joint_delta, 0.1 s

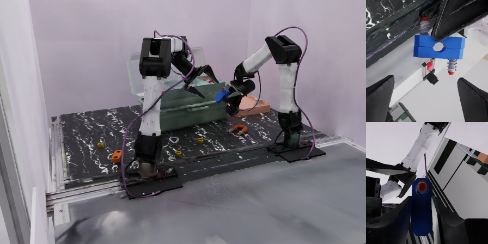R joints 11 101 61 -69 -74 45, 208 -93 182, -27 92 -27, -84 -36 -41, 26. L joints -38 108 105 -73 44 -39, 211 -27 229, -29 -65 -71, 3 -74 67, 81. Camera -919 553 583, 86 -35 -37, -38 -93 0

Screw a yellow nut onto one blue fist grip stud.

R500500500500500500474 L528339334465368464485
